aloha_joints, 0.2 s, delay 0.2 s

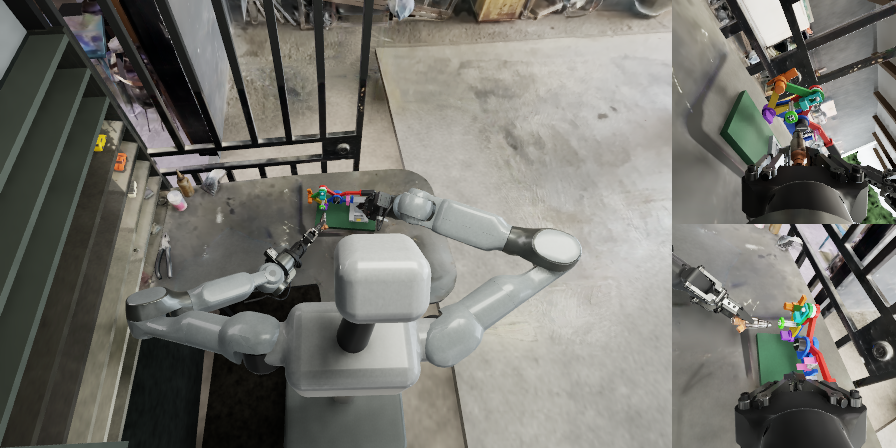R joints 60 33 -88 119 68 -39 -15, 498 -51 190, 46 47 -75, 89 -22 40, 0. L joints 3 -19 67 -126 -133 -28 3, 470 77 127, 81 -56 -17, -6 -37 93, 24. Camera -184 39 1283, 49 -1 -87, -2 -100 0
[0.048, -0.326, 1.167, -2.200, -2.329, -0.483, 0.055, 0.26, 1.048, 0.579, -1.541, 2.086, 1.193, -0.684, -0.258, 0.00]

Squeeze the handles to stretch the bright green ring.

[0.048, -0.326, 1.167, -2.200, -2.329, -0.483, 0.055, 0.00, 1.226, 0.726, -1.705, 1.953, 0.945, -0.522, -0.573, 0.00]
